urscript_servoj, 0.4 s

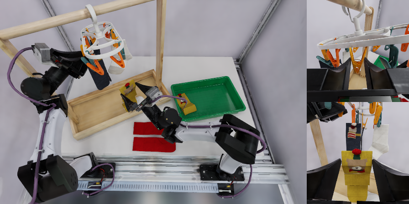R joints 64 99 50 75 16 -8, 264 115 318, 63 65 43, 72 -69 0, 74. L joints 19 65 53 51 56 -37, 327 261 447, 68 -64 36, -70 -71 6, 27. Camera -121 8 864, 51 2 -86, 2 -100 -1
servoj([1.1093, 1.7287, 0.8770, 1.3042, 0.2784, -0.1347]) # right
rq_move(39) # right
servoj([0.3241, 1.1375, 0.9165, 0.8917, 0.9786, -0.6430]) # left
rq_move(175) # left

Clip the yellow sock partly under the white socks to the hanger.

servoj([1.1651, 1.9873, 1.1718, 1.4551, 0.3022, -0.2240]) # right
rq_move(53) # right
servoj([0.3001, 1.0974, 0.9361, 0.8429, 0.9644, -0.6089]) # left
rq_move(202) # left
